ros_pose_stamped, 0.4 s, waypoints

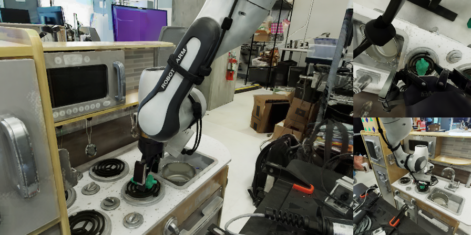R 664 -7 37, 8 0 -100, -38 92 -3, 88. Camera 222 396 467, 61 -71 -35, -75 -66 5
pose: {position: {x: 0.6645, y: -0.0065, z: 0.0367}, orientation: {x: -0.195, y: 0.980, z: -0.008, w: 0.040}}
gripper: {position: 0.0880}

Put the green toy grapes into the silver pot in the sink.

pose: {position: {x: 0.6696, y: -0.0035, z: 0.0352}, orientation: {x: -0.195, y: 0.980, z: -0.008, w: 0.043}}
gripper: {position: 0.0443}
